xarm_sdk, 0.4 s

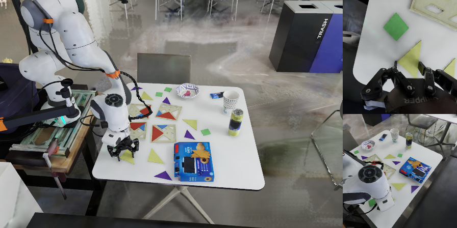R 374 -248 8, 0 1 -100, 92 39 0, 62. Camera 650 -979 920, -6 76 -65, 100 8 0
arm.set_servo_cartesian([374.0, -248.1, 7.8, 179.9, -0.5, 112.7])
arm.set_gripper_position(595)

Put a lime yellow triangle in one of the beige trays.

arm.set_servo_cartesian([371.6, -239.2, 32.5, 180.5, -0.2, 119.5])
arm.set_gripper_position(538)
